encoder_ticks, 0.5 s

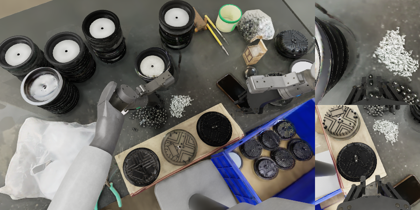R joints 128 79 -125 -119 58 39 51, 354 -174 141, 17 57 -80, 96 -27 1, 20. L joints -95 30 111 -71 -64 26 -45, 527 36 22, 9 -56 -82, -99 -17 0, 21. Camera 267 159 790, 30 -12 -95, -41 -91 -1
3508,2944,630,696,2711,2497,2623,20,963,2385,3316,1242,1317,2347,1536,21

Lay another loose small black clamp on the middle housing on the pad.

3508,2944,630,696,2711,2497,2623,20,974,2378,3316,1248,1317,2340,1543,20
